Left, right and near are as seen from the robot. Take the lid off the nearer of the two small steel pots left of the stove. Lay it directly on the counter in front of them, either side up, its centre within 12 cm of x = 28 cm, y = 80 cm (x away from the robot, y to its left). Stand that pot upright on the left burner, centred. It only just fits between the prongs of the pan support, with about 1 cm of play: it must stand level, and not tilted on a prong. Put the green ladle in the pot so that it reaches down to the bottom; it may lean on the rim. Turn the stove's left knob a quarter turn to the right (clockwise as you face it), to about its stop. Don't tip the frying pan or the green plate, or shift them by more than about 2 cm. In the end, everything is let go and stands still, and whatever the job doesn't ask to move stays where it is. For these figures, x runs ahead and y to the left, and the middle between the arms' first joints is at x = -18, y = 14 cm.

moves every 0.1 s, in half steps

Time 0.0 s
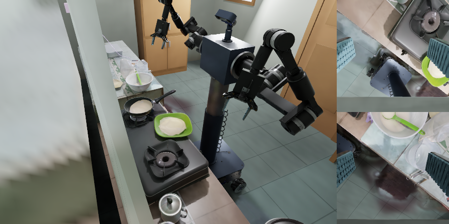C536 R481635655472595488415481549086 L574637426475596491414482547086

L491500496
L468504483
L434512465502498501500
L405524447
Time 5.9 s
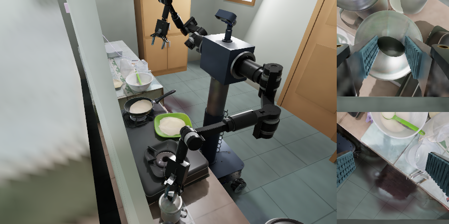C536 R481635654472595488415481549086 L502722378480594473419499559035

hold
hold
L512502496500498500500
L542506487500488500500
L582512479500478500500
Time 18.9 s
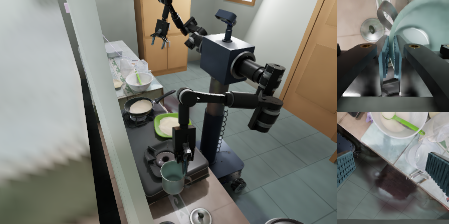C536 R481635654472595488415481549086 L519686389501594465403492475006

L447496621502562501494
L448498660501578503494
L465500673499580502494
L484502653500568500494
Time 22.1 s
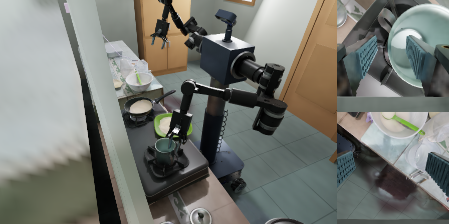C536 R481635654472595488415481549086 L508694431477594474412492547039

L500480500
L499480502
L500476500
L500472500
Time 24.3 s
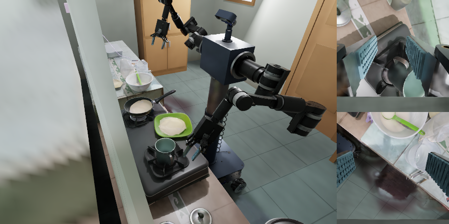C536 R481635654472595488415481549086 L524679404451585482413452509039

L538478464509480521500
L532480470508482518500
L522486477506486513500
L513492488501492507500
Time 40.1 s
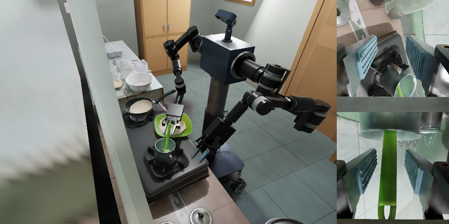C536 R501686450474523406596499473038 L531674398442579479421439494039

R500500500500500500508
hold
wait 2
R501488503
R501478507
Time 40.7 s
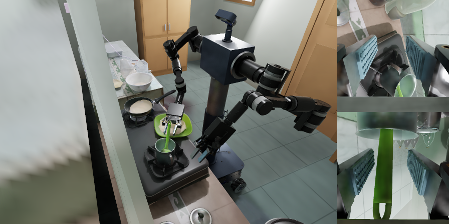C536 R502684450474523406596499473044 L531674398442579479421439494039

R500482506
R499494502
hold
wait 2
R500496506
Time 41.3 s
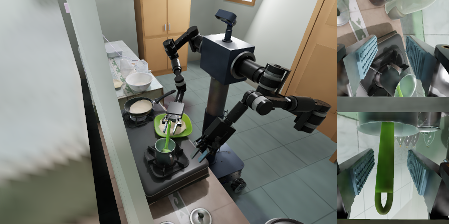C536 R502683451474523406596499473044 L531674398442579479421439494039

R501488518
R504480534
R506472550
R509466564
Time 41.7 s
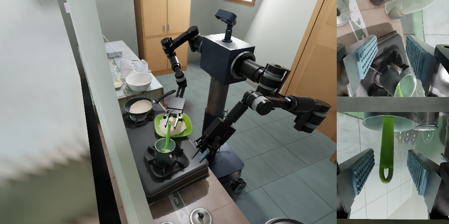C536 R504679457474523406596499473044 L531674398442579479421439494039

R513464570
R517468571
R518472568
R516478556
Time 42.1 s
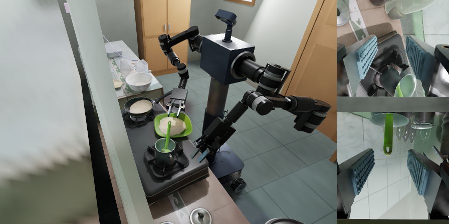C536 R508671474474523406596499473044 L531674398442579479421439494039

R508488533
R501496513
hold
hold
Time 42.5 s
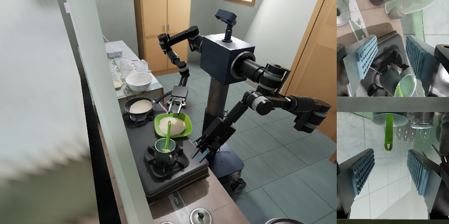C536 R509670477474523406596499473044 L531674398442579479421439494039

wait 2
L499508497
L499526487502496501500
L500550474503490503500
L503570467500486504500
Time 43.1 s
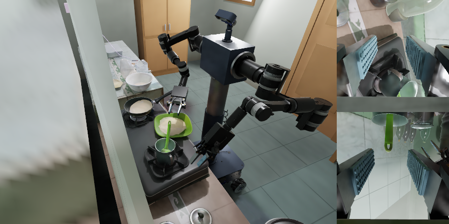C536 R509670477474523406596499473044 L531681394441577477423438489039

L512586464500484504500
L520596465500484504500
L529596466500484504500
L536590476500488504500
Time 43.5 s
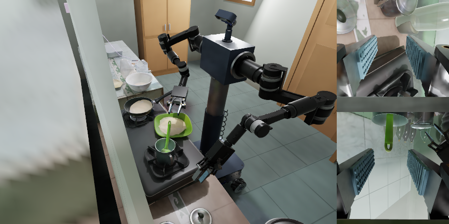C536 R509670477474523406596499473044 L535701386441575470427434479039

L537582483500492504500
L537568489499494502500
L532550496500496500500
L518530499
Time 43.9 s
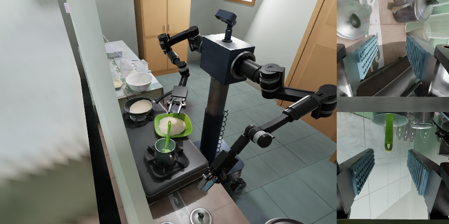C536 R509670477474523406596499473044 L541713384441574468429433477039

L507512499
hold
hold
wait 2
L504504501
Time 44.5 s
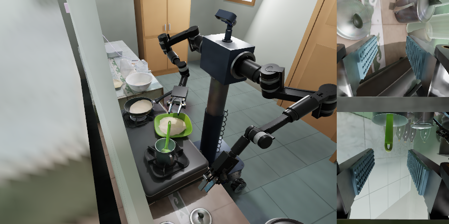C536 R509670477474523406596499473044 L542714384441574468429433476039

L513518501501498503500
L523534501
L537548504501498503500
L549558511502498505500
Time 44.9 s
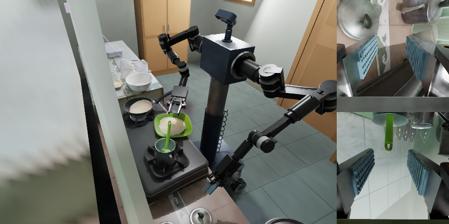C536 R509670477474523406596499473044 L548722385439572468432431474039

L561564520503500503500
L572564531506502502500
L580562543509504504500
L585556556513504505500
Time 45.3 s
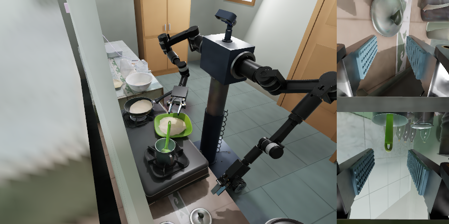C536 R509670477474523406596499473044 L563735393436572473435430471039

L588548566514508503500
L587538574516508502500
L582526576518506503500
L575518571516506502500
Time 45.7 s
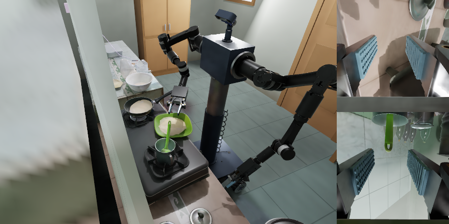C536 R509670477474523406596499473044 L579742407433572483435432466039

L563510562515506500500
L548504547513504501500
L528500526506504500500
L511500511
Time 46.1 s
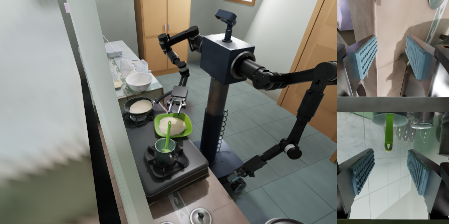C536 R509670477474523406596499473044 L589743417432573492434435462039

hold
hold
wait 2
L495502507504498501500
L484506524512494507500
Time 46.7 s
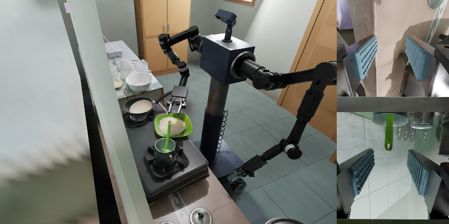C536 R509670477474523406596499473044 L588743418431572493435435460039

L470510548524490516500
L456512571534486522500
L450512588543482526500
L446508597551478529500
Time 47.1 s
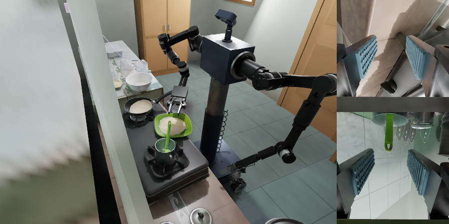C536 R509670477474523406596499473044 L579745434420559503453440435039

L449502600555474531500
L454496598558472532500
L462492595559470530500
L472488586557468529500
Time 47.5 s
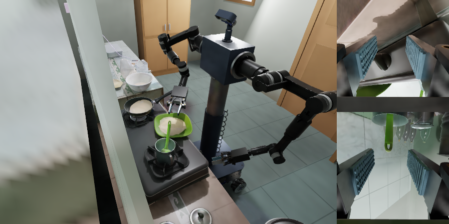C536 R509670477474523406596499473044 L571744451408540505479463410039

L481484574556466527500
L490484563550468525500
L496484552543472522500
L501488541536476517500
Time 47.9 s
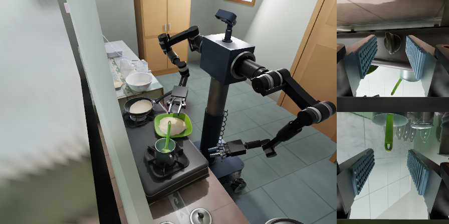C536 R509670477474523406596499473044 L568740465402520493508502400039

L504490527525482512500
L502494516514488508500
L500500504506496502500
hold
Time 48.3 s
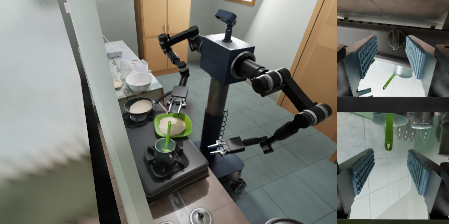C536 R509670477474523406596499473044 L568739468402516488514513402039

hold
hold
hold
L493500497499496502500
L471502491496486509500
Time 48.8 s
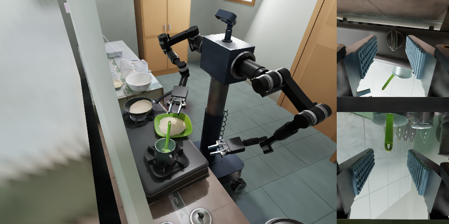C536 R509670477474523406596499473044 L568739468402516487515512402039

L450504484496474516500
L438502488497468518500
L439500495497468518500
L452498502498472514500
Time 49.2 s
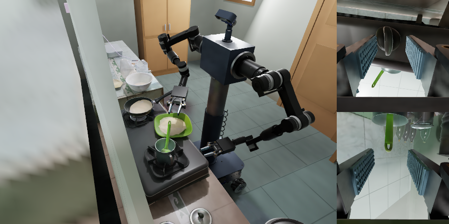C536 R509670477474523406596499473044 L556740465407502463537512408039

L470496505499480508500
L488498504499492504500
hold
hold
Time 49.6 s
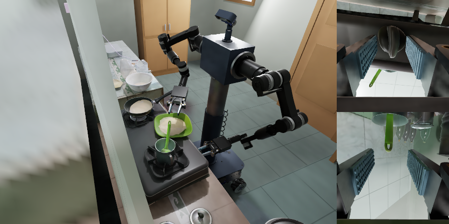C536 R509670477474523406596499473044 L553739465410499457542513410039

hold
hold
L500500500500500500495
L500500500500500500495
L500500500500500500495
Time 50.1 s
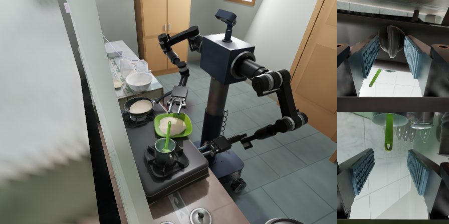C536 R509670477474523406596499473044 L553739465410499457542513410034

L500500500500500500491
L500500500500500500495
L500500500500500500491
L500500500500500500491
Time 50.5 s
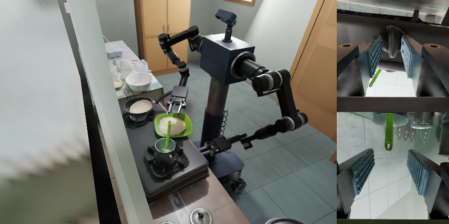C536 R509670477474523406596499473044 L553739465410499457542513410026

L500500500500500500495
L500500500500500500491
L500500500500500500492
L500500500500500500495
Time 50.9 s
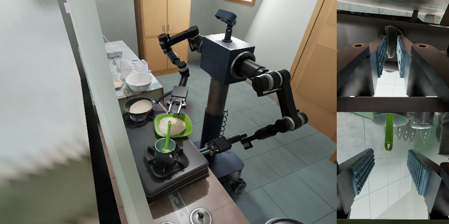C536 R509670477474523406596499473044 L553740464410499457543512410014

L500500500500500500494
L500500500500500500495
L500500500500500500495
L500500500457500478506
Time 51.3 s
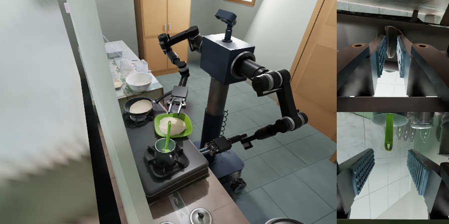C536 R509670477474523406596499473044 L553740465410499457543504410014

L500500500415500459500
L500500500407500458500
L500500500405500458500
L500500500408500456500
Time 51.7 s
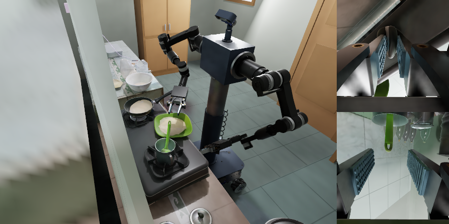C536 R509670477474523406596499473044 L553739465409499458531430436014

L500500500408500456500
L500500500408500456500
L501500498408500456500
L501500498449500477527
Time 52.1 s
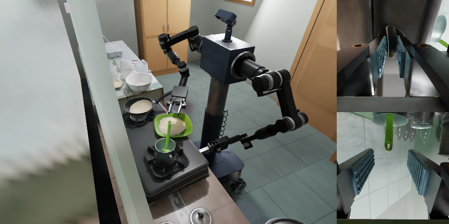C536 R509670477474523406596499473044 L553740466409500459503400493014

L500500500493500497526
L500500500500500500520
hold
hold
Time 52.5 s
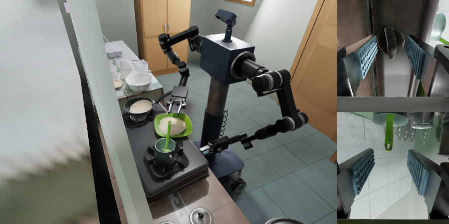C536 R509670477474523406596499473044 L553739465409499459502400498039

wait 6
L533502515
L593502542
L604500548
L552500527
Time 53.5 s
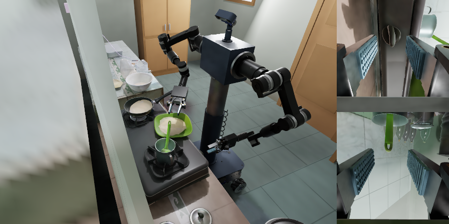C536 R509670477474523406596499473044 L568740472409499458502400498039

L510502506
hold
hold
hold
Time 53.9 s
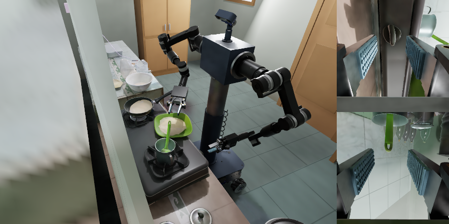C536 R509670477474523406596499473044 L569740473409500459502400498039

hold
hold
hold
hold
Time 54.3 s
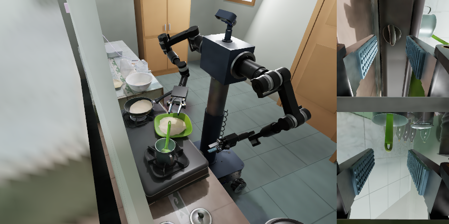C536 R509670477474523406596499473044 L569740473409500459502400498039

hold
hold
hold
hold
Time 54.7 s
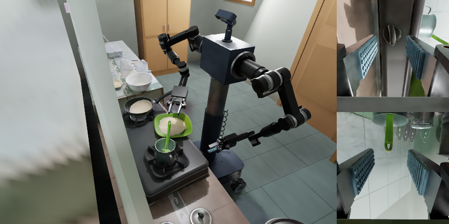C536 R509670477474523406596499473044 L569740473409499459502400498039

done
